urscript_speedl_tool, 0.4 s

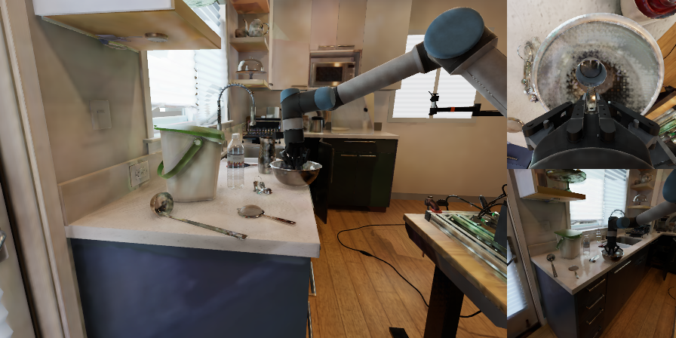R 166 236 966, 10 98 -18, 87 0 48, 17. Camera 294, 0 23 97, 100 0 0

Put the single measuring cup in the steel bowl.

speedl(in_tool([0.000, -0.001, 0.006, 0.00, 0.00, 0.00]), a=5)
rq_move(243)
